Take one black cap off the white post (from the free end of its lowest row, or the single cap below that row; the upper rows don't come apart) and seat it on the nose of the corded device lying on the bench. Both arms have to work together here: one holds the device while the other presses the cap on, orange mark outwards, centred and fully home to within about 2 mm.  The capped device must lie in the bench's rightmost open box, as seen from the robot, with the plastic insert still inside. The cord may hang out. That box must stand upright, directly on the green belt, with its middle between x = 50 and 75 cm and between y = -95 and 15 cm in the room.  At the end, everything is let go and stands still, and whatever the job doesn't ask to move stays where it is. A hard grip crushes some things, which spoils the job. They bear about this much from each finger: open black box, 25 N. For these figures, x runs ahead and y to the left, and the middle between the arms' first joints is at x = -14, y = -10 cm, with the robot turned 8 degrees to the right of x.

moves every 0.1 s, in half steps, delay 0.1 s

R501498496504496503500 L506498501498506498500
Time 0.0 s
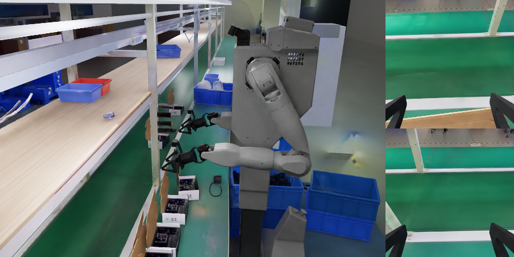C520 R482682747407534512513501599089e639674722 L467686628408537513514501599089e625674611

R503500492511494505500 L510492501498510498500
R506496481521488509491 L523490503494522497500
R508496471530482512491 L531486506491532495500
R513496462540474517489 L542484501487542494500
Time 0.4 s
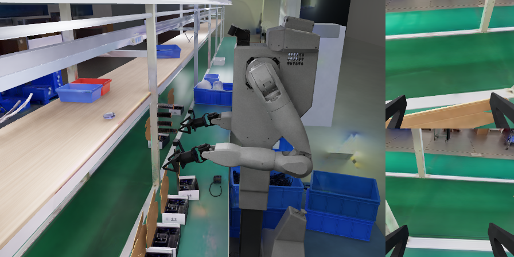C520 R481679744404527510508492599083e641673726 L470686630411540522525501597089e626672605

R515496462547472518495 L542482499485540494500
R511504478530482510500 L532484500487530496500
R511502478528482511494 L535484504489534493500
R510494466537478518494 L537484507489538493500
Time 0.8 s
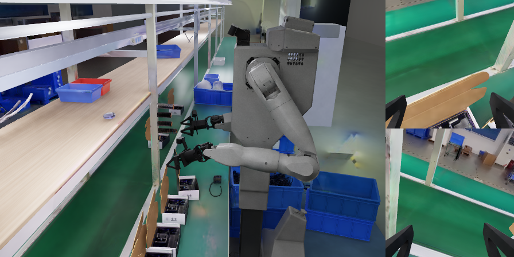C520 R483677738401515500495467594074e646670739 L477684631420546540547507588089e626667586

R509498473528482513500 L531484504489532495500
R511504478530482510495 L534486498487534496500
R510496468538478517495 L545486508489542491500
R514492454547470520492 L554488511485550492500
